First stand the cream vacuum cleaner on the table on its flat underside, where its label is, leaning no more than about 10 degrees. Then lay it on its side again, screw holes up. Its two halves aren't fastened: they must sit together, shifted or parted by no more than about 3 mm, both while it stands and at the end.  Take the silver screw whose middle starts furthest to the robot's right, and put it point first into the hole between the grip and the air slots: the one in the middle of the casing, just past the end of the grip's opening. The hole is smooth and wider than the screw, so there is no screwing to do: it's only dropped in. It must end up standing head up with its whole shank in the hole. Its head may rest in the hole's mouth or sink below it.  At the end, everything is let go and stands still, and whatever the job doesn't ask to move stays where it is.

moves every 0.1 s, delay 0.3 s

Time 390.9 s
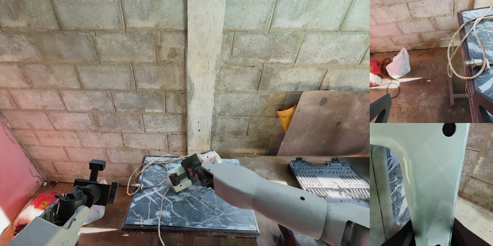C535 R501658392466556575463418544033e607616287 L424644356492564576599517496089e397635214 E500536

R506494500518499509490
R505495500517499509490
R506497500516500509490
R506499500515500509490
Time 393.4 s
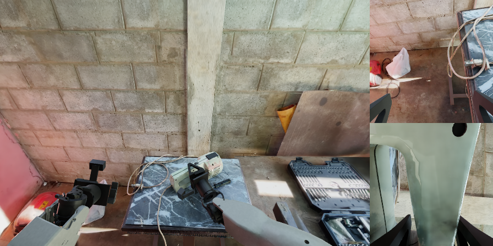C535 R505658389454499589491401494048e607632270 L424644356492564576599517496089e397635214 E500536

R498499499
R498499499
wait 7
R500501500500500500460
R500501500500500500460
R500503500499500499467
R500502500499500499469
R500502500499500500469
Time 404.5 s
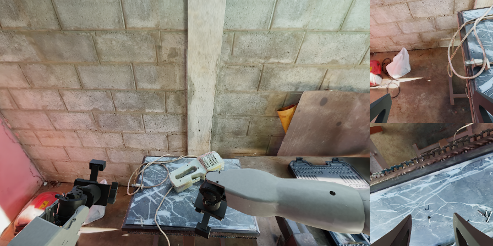C535 R523668341505599514408499540046e620597294 L424644356492564576599517496089e397635214 E500536

R501503499
R501503499e500506497
R501502500
R501503499
hold
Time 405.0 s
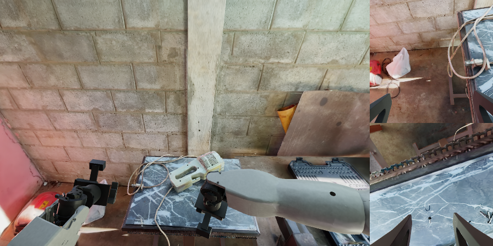C535 R523669341505599514408499539046e620597293 L424644356492564576599517496089e397635214 E500536

hold
hold
R501502502500500500476
R502505504500500500476
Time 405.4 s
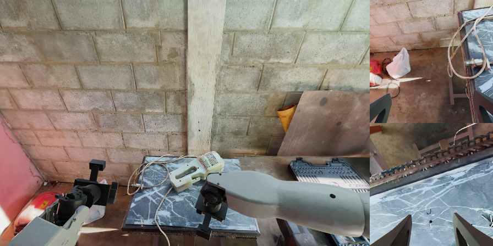C535 R524669341505599514408499539046e620599292 L424644356492564576599517496089e397635214 E500536

R503506505500500500488
R502504504
R501504504
R502505505
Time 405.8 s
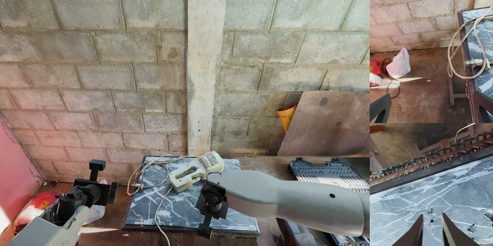C535 R525670342506599514408500539021e620599292 L424644356492564576599517496089e397635214 E500536

R503506506
R501505503e500508496
R501505503e499508496
R501507502
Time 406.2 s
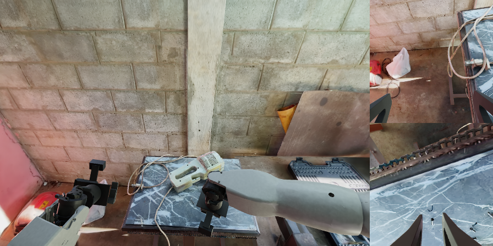C535 R525671344506599514408500539022e620599292 L424644356492564576599517496089e397635214 E500536

R502508503
R501506505
R501506505
R501506504
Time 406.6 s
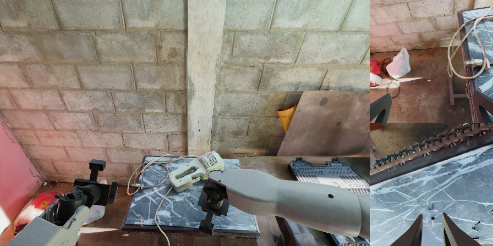C535 R527672345506599514408500539022e620600292 L424644356492564576599517496089e397635214 E500536

R500506503
R500506502
R500505502
R500505502
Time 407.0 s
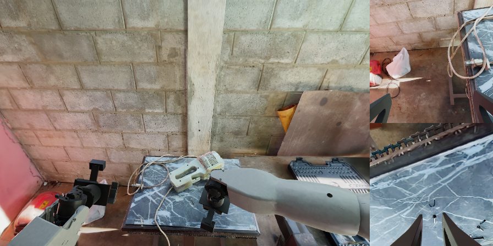C535 R528674348506599514408500539022e620600291 L424644356492564576599517496089e397635214 E500536

R499505502
R499504502
R498504502
R498504502e498508497
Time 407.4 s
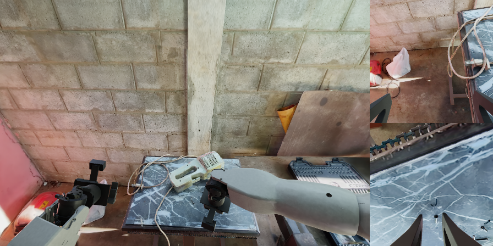C535 R529675349506599514408500540022e620600291 L424644356492564576599517496089e397635214 E500536

R498505501e498508497
R498506499
R498506500
R498504502
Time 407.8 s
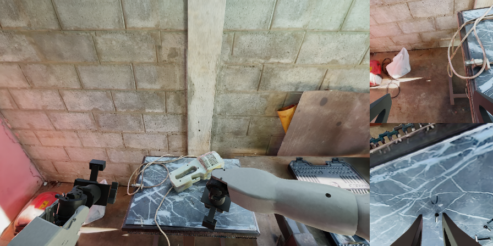C535 R529676350506599514408499540022e620601291 L424644356492564576599517496089e397635214 E500536

R498504502
R498504503
R499505503
R500500500
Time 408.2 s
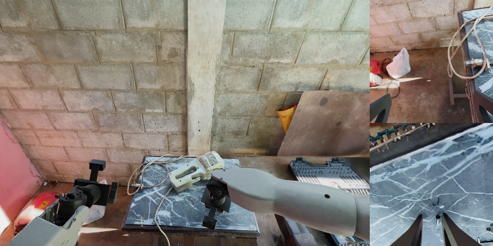C535 R530677351506599514408500539022e619602291 L424644356492564576599517496089e397635214 E500536

R500500500
hold
R498501500
R498501499
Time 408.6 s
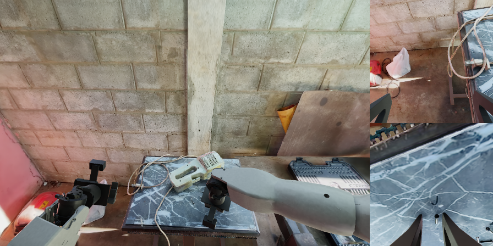C535 R530677351506599514408500539023e619602291 L424644356492564576599517496089e397635214 E500536

R497501497
R497501496
R497501496
R498502496
R498503495
R499502497
R500502498
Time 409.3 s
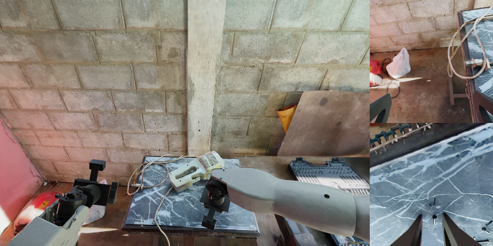C535 R529676350505599514408499539023e619602291 L424644356492564576599517496089e397635214 E500536

hold
hold
hold
hold
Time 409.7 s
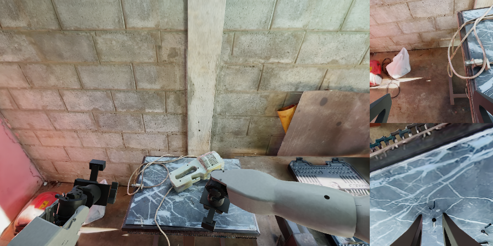C535 R528676349505599514408499539023e619602291 L424644356492564576599517496089e397635214 E500536

hold
R500501500499500499495
R500501500500500499495
R499501500500500500495
R499501500500500500495
R499501500500500500495
R499501501500500500495
R500501500500500500495
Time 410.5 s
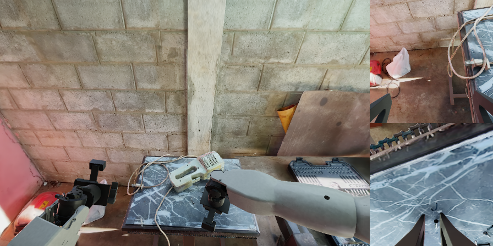C535 R529677349506599514408500539016e619602291 L424644356492564576599517496089e397635214 E500536

R500501500500500500495
hold
hold
hold
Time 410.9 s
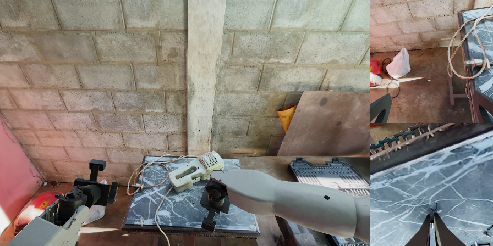C535 R529677349506599514408500539004e619602291 L424644356492564576599517496089e397635214 E500536

hold
R500501500500500500509
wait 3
R499488500500504505500
R499476500500509510500
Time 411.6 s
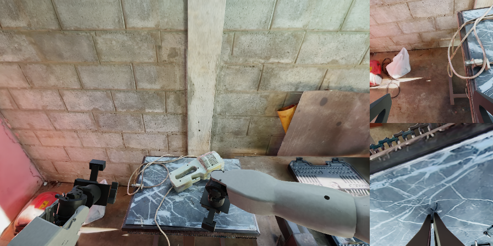C535 R529677349506599514408500539004e620602290 L424644356492564576599517496089e397635214 E500536

R500474502500512512500
R505480505501513512500
R503488504500513512500
R501492500499513513500
R500494501499514513500
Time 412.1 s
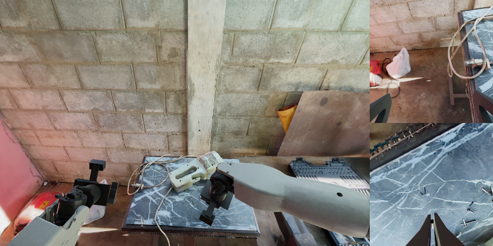C535 R527667351494599515414487549004e623601288 L424644356492564576599517496089e397635214 E500536

R501493502500514513500
R501492503500514514500
R501493502500514514500
R500494502499514513500
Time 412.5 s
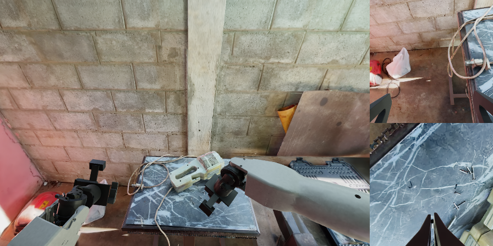C535 R526662352478596518429472564004e629603283 L424644356492564576599517496089e397635214 E500536

R500495501499513513500
R499493502500513514500
R500493502499514514500
R501495501499514513500
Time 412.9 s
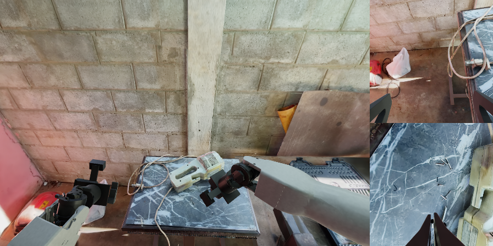C535 R525657355463590525450459576004e633606277 L424644356492564576599517496089e397635214 E500536

R499495502499513513500
R498494501499513513500
R499494502499514514500e499521478
R498495501499513514500e497522477
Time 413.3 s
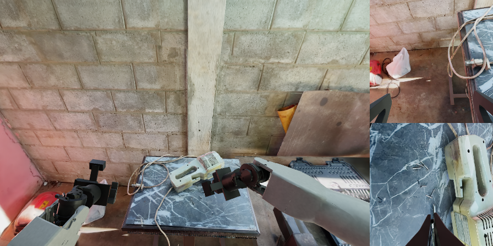C535 R524652357451581534475450583004e635611270 L424644356492564576599517496089e397635214 E500536

R497498500499513514500
R495501500499513514500
R491500500499512514500
R492502503499513514500
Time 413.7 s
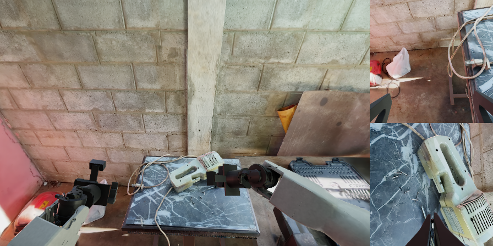C535 R525647361444569546503447584004e635617262 L424644356492564576599517496089e397635214 E500536

R492502505499513515500
R491505505499513515500
R490508505498512514500
R490509507498513514500
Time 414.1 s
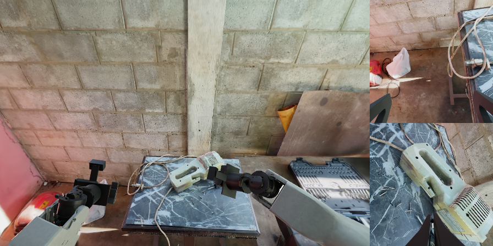C535 R524645364441557557529449581004e631626255 L424644356492564576599517496089e397635214 E500536

R491508509499513515500
R490508508499513515500
R489510507499513515500
R489509508499513515500
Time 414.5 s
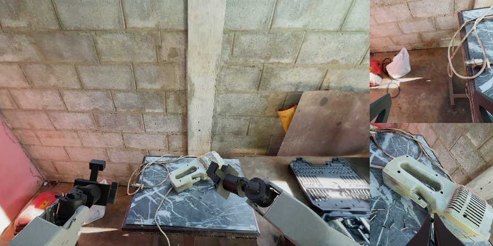C535 R522645368443545569553457573004e622635248 L424644356492564576599517496089e397635214 E500536

R489507508499513516500
R491506508500512514500
R491506506500510512500
R492506505499508510500
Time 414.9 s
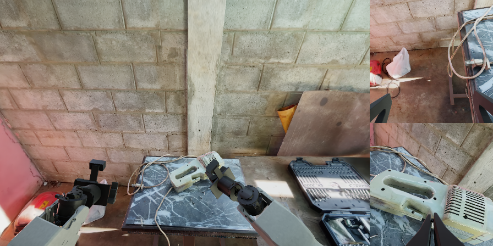C535 R520646373450534579574469560004e609644241 L424644356492564576599517496089e397635214 E500536

R496504503499504506500
R496503504500504505500
R497502506500506507500
R499503508500508508500
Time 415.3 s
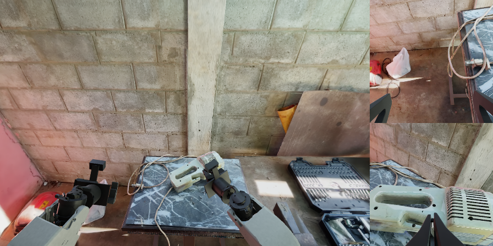C535 R518648375456527586585481549004e598650237 L424644356492564576599517496089e397635214 E500536

R493504503500506508500
R493505500499502505500e483506494
R497504499
hold
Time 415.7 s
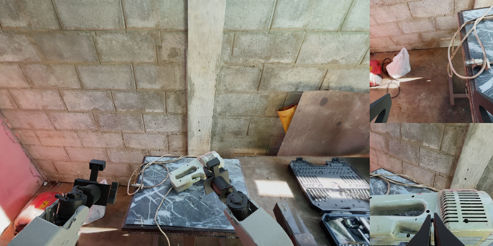C535 R518647379462522590590488541004e592652236 L424644356492564576599517496089e397635214 E500536

hold
hold
R498505510500501500500
R495508517
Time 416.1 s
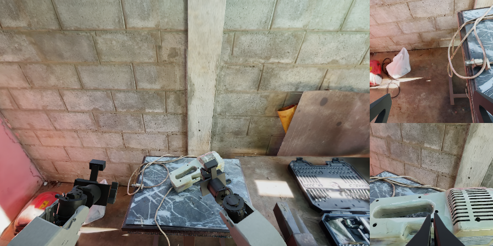C535 R516648378461521590591492541004e587653234 L424644356492564576599517496089e397635214 E500536

R494508518499501500500
R493502515
R494502512500501500500
R495504511
R495505508
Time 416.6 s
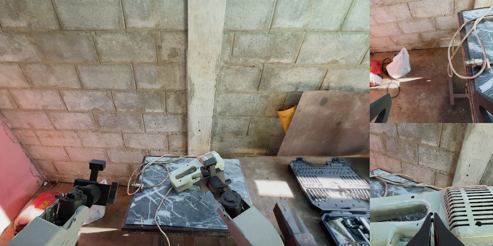C535 R516652383463523590592492539004e585653238 L424644356492564576599517496089e397635214 E500536

R496504507
R496502506500501500500
R497504506
R497505505
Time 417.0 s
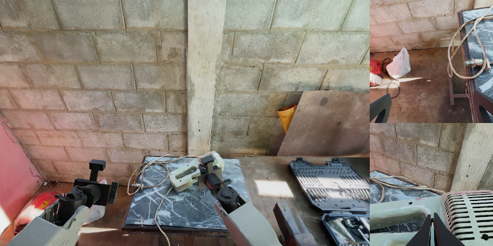C535 R515653387464523590592492539004e583652241 L424644356492564576599517496089e397635214 E500536

R498505503
R499503501
hold
hold
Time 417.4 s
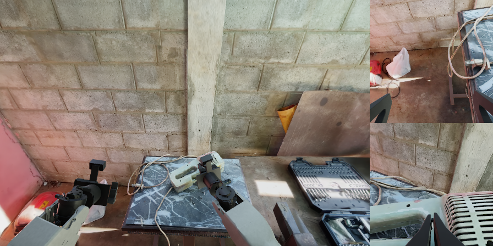C535 R515654389465524591592492537004e581652242 L424644356492564576599517496089e397635214 E500536

hold
hold
hold
hold
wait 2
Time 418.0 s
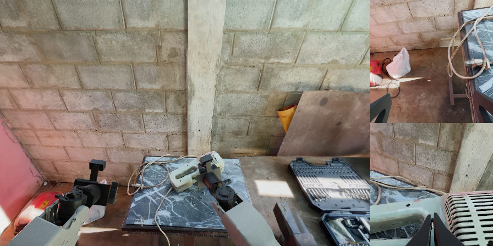C535 R514655389465523591592492538004e581652243 L424644356492564576599517496089e397635214 E500536

R498501500
R497501499
R497501499
hold
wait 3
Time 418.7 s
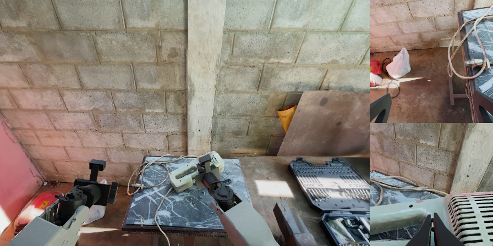C535 R513655389465523591592492538004e581652243 L424644356492564576599517496089e397635214 E500536

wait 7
R501503500
R501505500
R501506500
R501507500
R501507500
R501507500
R500505500
